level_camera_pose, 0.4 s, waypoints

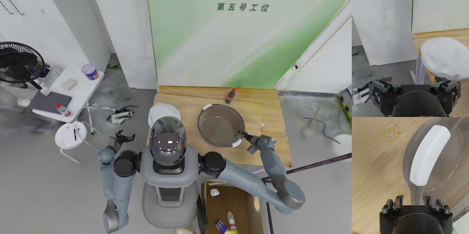R 532 1201 493, -14 78 61, -75 -49 46, 48. L -339 1167 489, 25 57 79, 96 -2 -29, 103. Camera 1310, 1 88 47, 100 -2 0
R633800373486578561425451546048 L415792372525557579596498471103

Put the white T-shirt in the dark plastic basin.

R635785362485577561426450545048
